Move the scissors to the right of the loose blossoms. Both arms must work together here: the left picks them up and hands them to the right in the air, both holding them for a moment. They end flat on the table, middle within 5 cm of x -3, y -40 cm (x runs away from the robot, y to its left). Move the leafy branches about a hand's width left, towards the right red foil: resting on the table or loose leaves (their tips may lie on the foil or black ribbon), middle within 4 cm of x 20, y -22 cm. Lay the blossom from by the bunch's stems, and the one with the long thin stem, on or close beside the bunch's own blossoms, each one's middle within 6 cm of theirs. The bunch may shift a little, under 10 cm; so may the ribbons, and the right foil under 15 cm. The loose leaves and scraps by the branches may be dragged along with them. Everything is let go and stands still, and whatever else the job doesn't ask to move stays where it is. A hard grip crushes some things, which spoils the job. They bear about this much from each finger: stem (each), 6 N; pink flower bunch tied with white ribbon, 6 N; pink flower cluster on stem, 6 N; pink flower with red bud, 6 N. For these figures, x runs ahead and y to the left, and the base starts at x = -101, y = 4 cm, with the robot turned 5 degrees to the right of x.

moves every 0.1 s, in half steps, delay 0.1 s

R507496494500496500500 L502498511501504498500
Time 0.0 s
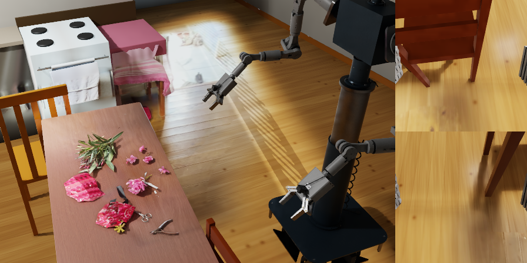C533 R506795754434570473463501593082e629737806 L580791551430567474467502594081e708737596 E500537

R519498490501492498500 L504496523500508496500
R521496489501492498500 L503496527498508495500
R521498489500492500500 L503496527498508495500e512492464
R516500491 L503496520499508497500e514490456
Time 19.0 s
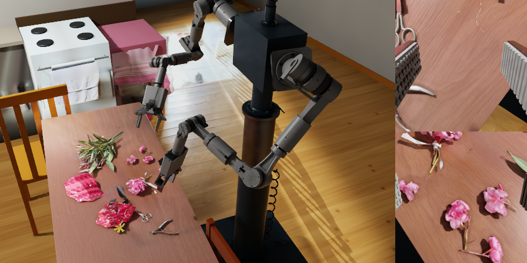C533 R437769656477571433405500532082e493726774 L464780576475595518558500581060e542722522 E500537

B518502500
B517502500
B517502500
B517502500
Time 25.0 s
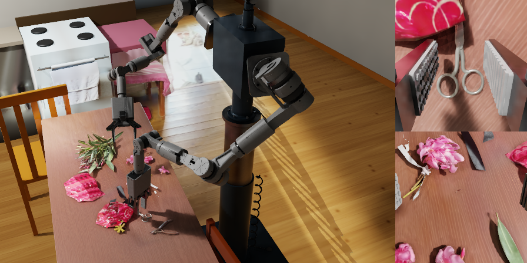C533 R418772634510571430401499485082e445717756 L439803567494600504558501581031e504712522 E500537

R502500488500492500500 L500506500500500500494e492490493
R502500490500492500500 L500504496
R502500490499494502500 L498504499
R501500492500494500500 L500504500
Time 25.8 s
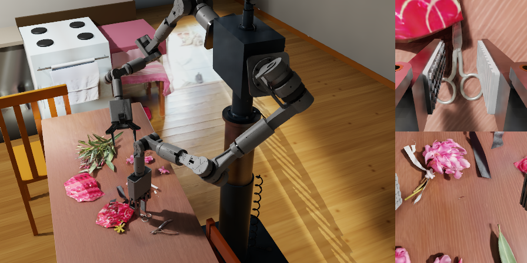C533 R419772630517571431403499476082e442716751 L441806568495600505558499581024e503712522 E500537

R500500494499496502500 L500508496
R502500494500496500500 L500506500
R502500494500496500500 L500508500
R500500494500496500500 L500508500
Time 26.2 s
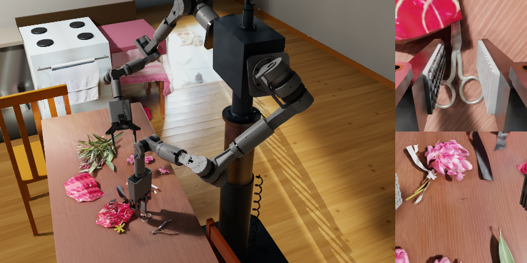C533 R419772629518571432404499473082e441716749 L440807567494600504558500581024e503711521 E500537

R500500494500496500500 L500506500
R500498496 L498504499500500500495
L500502500500500500495e493494495
L500502500500498500495e494494493
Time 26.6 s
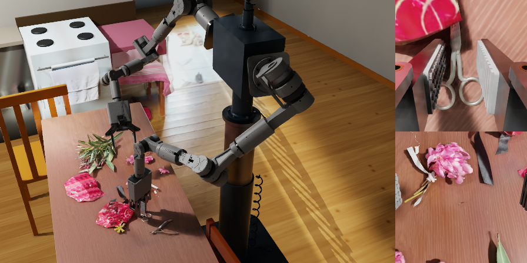C533 R419772628520571432404499471082e440716748 L440807567494600505558500581021e503711522 E500537

L499502497500500500491
L508508497498500499491
L502500501500500500493
L500500500500500500495 B500500500
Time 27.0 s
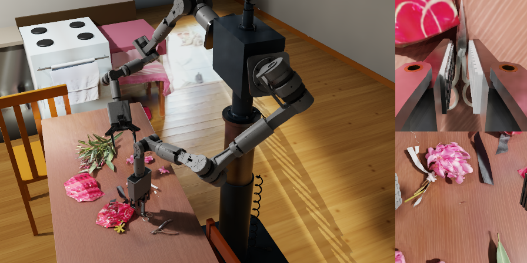C533 R419772628520571432404499471082e440716748 L439807568493600505558500581011e502710521 E500537

L500500500500500500495
L501506496500500500495
L501504498500500500506
hold
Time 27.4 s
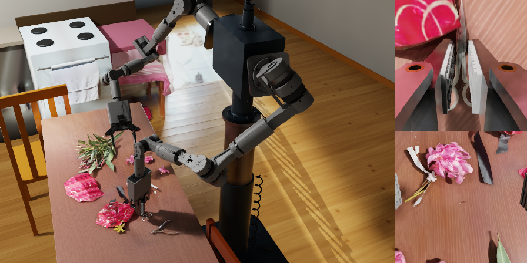C533 R419772628520571432404499471082e440716748 L439807568493600505558499581010e502710521 E500537

hold
L503500499
L503500499498502499500
hold
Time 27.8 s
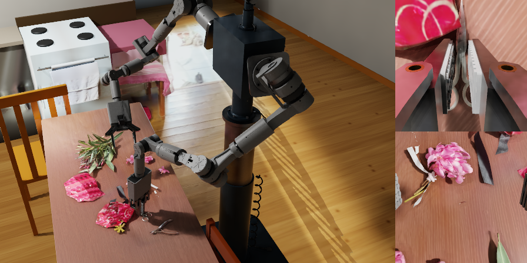C533 R419772628520571432404499471082e440716748 L439807568493600505558500581010e502710521 E500537

hold
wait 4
R501502496498498499495 L504492506
R505506493496496499495 L510482512
R505506493496496499495 L511478515
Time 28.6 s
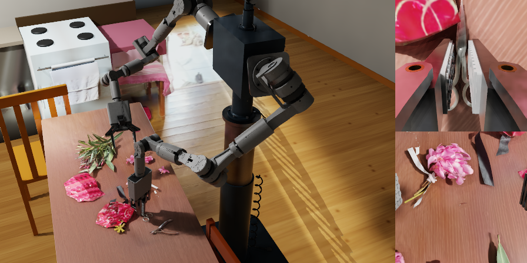C533 R420773627521570432405499469078e440716747 L441806568494600504559500581010e502710521 E500537

R504504495498496499495 L506482511
R502504494498496499491 L504480512
R502504494496496499495 L503476514
R504504495496496499492 L501476515
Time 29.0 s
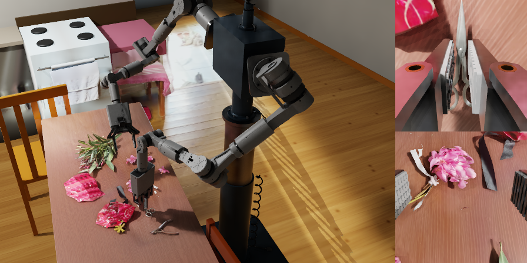C533 R421774626524568431406499466067e440717745 L443802571494600504559500581010e502709520 E500537

R504504495 L499476515e484484498
R504504495499496497500 L500476517e484482498
R502502494 L498480510
R500502494498498499491 L497482514500502500500
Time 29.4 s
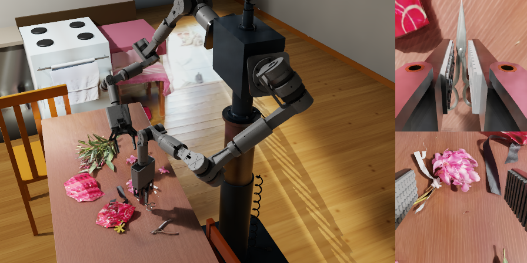C533 R421775625527567431407500464064e440718743 L443797573494600504559500581010e500707520 E500537

R504504495496498499495 L495482519500504500500
R504504495496498499494 L491480522500506500500
R504504495498496499500 L492480521500506500500
R503504497498496499500 L492480521500506500500
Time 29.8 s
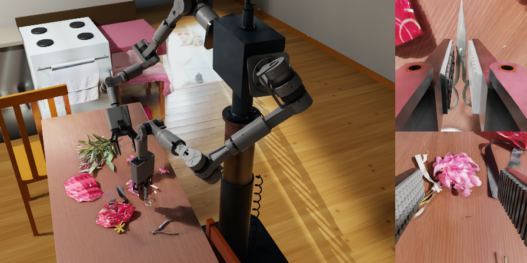C533 R422776624529566430408500462055e440718742 L442793577494600504562500579010e497705522 E500537

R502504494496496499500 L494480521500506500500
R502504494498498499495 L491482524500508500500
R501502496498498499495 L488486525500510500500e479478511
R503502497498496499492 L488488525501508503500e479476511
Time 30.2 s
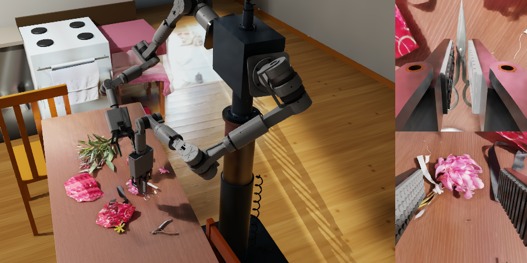C533 R423776623531564430409500459051e440719740 L441790582496600505566499575010e494703525 E500537

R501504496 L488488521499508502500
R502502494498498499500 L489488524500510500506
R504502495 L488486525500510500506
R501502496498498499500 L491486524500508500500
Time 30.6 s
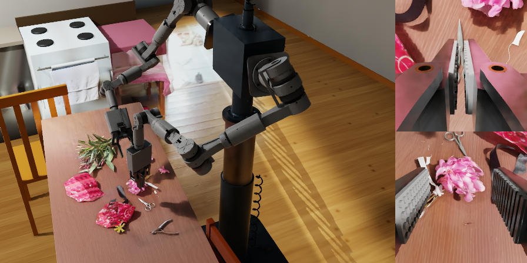C533 R423777622533563430409500458047e440719738 L438788587495600505571500571002e491699529 E500537

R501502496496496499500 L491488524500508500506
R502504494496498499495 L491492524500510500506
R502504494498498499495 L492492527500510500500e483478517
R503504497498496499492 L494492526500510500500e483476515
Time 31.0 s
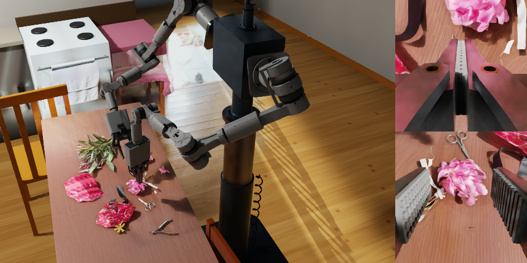C533 R424778621535561429410500455042e440719737 L437786593496600505575499566000e488696534 E500537

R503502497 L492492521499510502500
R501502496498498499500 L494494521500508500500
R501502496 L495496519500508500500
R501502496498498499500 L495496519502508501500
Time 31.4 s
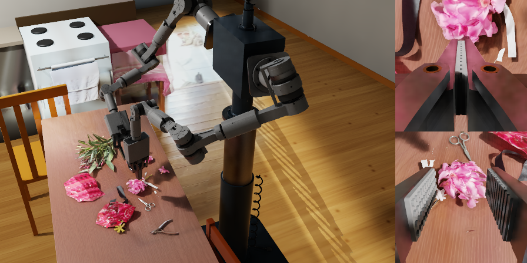C533 R425779620537560429411499454038e440720735 L436785597496600505580500560000e486693537 E500537

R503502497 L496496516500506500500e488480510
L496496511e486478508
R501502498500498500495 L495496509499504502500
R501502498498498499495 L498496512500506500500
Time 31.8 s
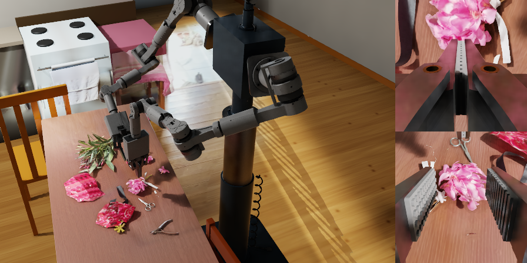C533 R425779620538560429412499452037e440720734 L435785599496600505582500558000e485691540 E500537

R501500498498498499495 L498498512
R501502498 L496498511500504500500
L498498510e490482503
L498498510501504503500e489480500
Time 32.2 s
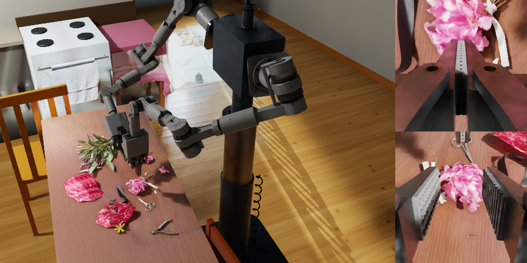C533 R425779619539559429413499452032e440720733 L436785602497600506584499555000e484689542 E500537

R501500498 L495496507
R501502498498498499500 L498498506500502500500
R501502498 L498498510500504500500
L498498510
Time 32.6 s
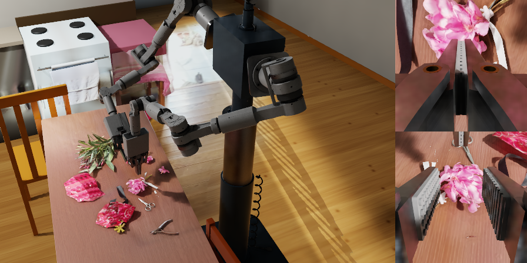C533 R425780619540559429413499451032e440720733 L435784603496600506585500553000e483687543 E500537

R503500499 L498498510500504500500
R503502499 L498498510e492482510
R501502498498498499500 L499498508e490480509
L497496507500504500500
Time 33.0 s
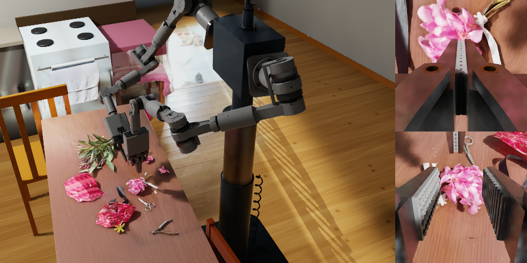C533 R426780619540558429413499450032e440720732 L435784605497600506586500551000e482686545 E500537

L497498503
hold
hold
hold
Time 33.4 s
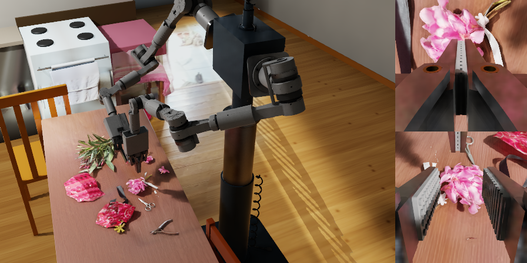C533 R426780619540558429413499450032e440720732 L435784605497600506587500550000e482685545 E500537

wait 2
L504504491500496500514
L508508479500490500511
L507510475500490500509
L507510477500492500500
L509510478500492500514
